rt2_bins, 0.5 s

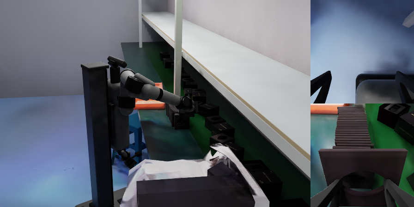R 347 -283 139, 42 75 -51, 88 -48 1, 55. L 278 216 -494, 53 0 -85, 0 -100 0, 89. Base. Camera -814 -1688 840, 52 78 -34, 83 -56 0

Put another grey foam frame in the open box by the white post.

0 188 138 132 98 141 151 75 128 128 128 128 128 128 3 128 128 128
